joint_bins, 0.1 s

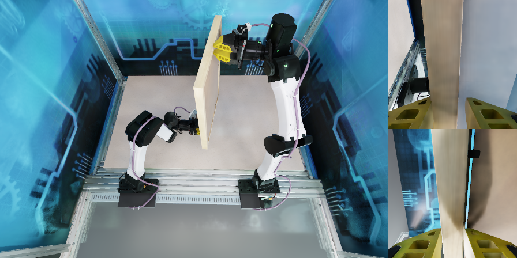R joints 14 102 140 -39 -68 88, 315 -60 582, 12 99 -1, 2 -1 -100, 17. L joints -32 121 45 88 69 -101, 260 -42 162, -20 -98 6, -1 7 100, 27. Camera -184 0 955, 49 2 -87, 1 -100 -2

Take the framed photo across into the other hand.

128 128 129 127 128 127 0 128 128 128 128 128 128 0
